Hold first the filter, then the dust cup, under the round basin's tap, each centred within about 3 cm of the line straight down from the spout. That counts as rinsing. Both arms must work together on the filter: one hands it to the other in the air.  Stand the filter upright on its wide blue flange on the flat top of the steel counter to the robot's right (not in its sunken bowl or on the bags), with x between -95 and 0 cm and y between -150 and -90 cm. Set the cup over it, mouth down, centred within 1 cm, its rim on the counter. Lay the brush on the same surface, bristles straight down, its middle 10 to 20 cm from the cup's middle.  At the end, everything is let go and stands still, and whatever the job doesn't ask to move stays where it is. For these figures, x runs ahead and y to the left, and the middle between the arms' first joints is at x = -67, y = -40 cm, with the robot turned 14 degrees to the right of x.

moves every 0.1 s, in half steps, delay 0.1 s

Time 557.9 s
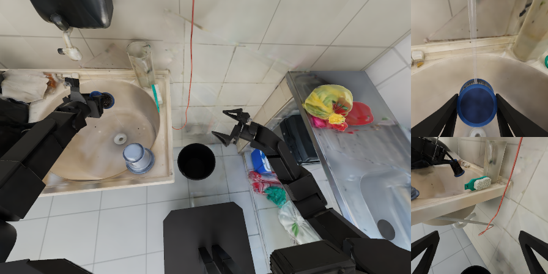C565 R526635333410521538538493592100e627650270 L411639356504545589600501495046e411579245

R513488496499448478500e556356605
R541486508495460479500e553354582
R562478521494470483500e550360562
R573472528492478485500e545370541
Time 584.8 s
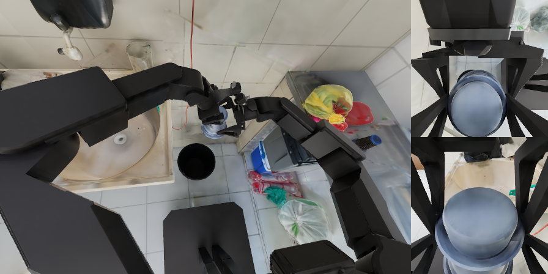C565 R523627330407534486485502599100e632610299 L526618331557582508514500401068e445553280

R499514496
R501514494496500499460
R501514494496500499460
R501512494496500499474
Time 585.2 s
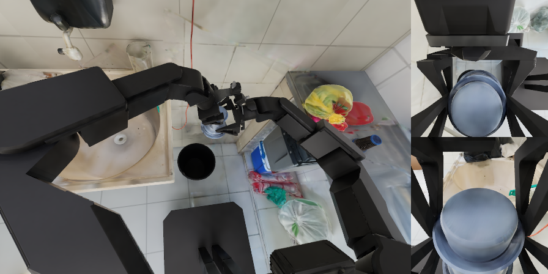C565 R523627330407534486485502599078e632610299 L526618331557582508514500401068e445553280

R501510496498500500491
R500506498498500500491
R500506498498500500491
R500506498
R500506498
R500504498
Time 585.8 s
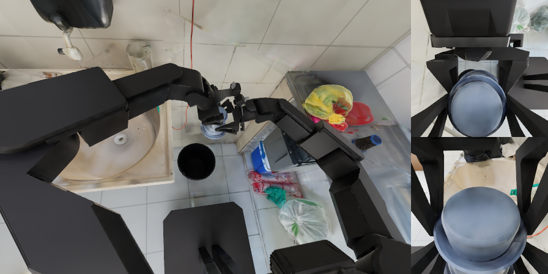C565 R522628329407534485485503599069e632611299 L526619330556582508514500401068e445553280

R502504500
R502504500
R502504500
R502504500
R502504500
R502504500
R502504500
R502504500 L500498502500500500525
R502504500 L500498502500500500525
L498500502500500500519
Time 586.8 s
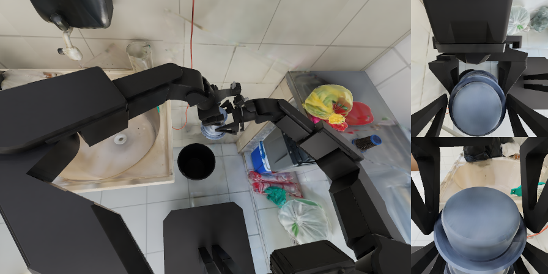C565 R523630329407534485486505599069e632612299 L527618331556582508514500401081e445553280

R499480506 L494508501
R499480506 L496508501
R499480506 L498508500
R499482504 L496508501
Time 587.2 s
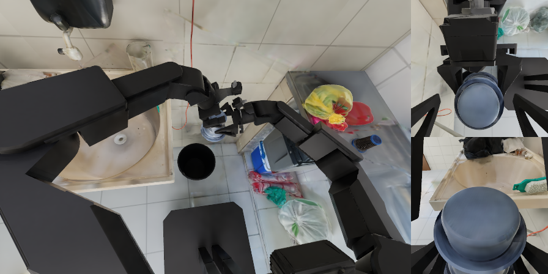C565 R523631329408535485486506599069e632612299 L527617330557582508513500401092e445553280

R500490502 L496502499
L496498501
L482480499500498500469
L468462500500496500469
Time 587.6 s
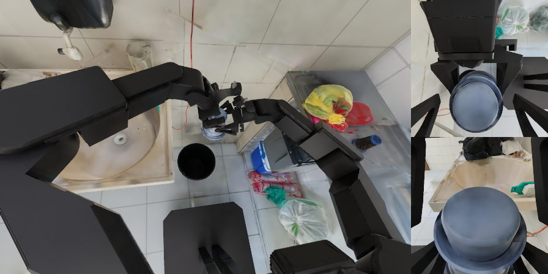C565 R523630329407535485486505599069e632611299 L527617330557582507513500401086e445552279

R512494502 L443444502502486500482
R523490505 L421442505502476500500
R555482508500506500490 L409462501500462500500
R589476512500510498490 L416480496498452500500
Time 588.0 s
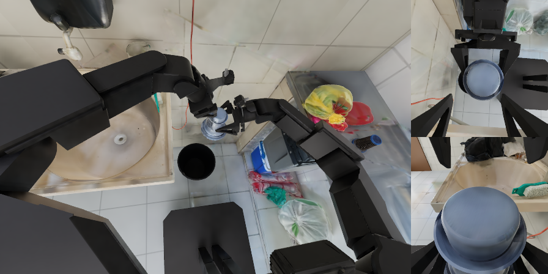C565 R524628329407534484485505599069e634610298 L517608332555582514525500403061e439547273

R620472507502520498490 L417496486496450501500
R627470500502526498490 L417500484496448501500
R635470476500532500490 L421502489496448501500
R634484468500536498490 L423502489496448499500
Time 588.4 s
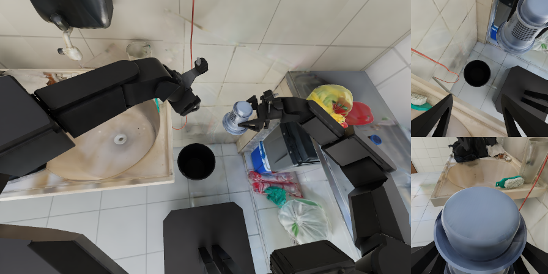C565 R546621333406534501502503600069e651604288 L500607334544583533561500421061e430545262

R635484458500536498490 L431510500498448500500e468512467
R631478462500538498490 L438520510498446502500e478518483
R631478462498538498490 L453532522496448499500
R631482462498538498490 L466548530494450497500
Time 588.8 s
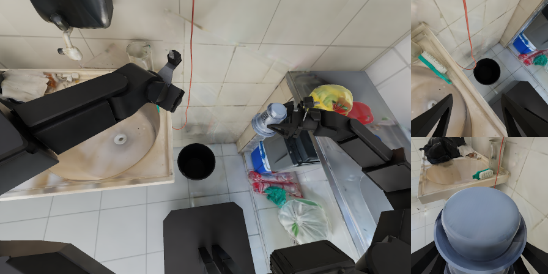C565 R573616330410534529531503595069e672595265 L485608338525584548588500453061e426546258

R632484466499538496490 L466554538494448499500
R632484466497538495490 L477554545494448501500
R631484470497540495490 L470550552496446501500
R633488470497540495490 L466548556496446501500
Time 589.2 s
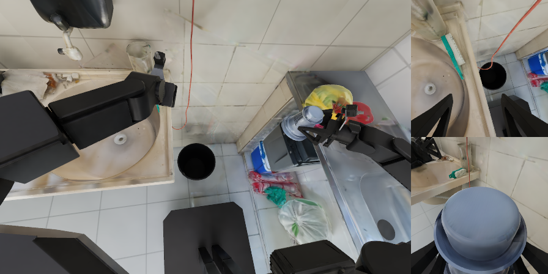C565 R600610326422533553557502582069e682576242 L476617346505585552600500491061e430550265

R633498474497540495490 L466544552496450499500
R634510480493542495490 L471540550498454500500e531556551
R635518489493544495490 L479528537498466500500e519554535
R642524496495544495490 L488526525498476498500
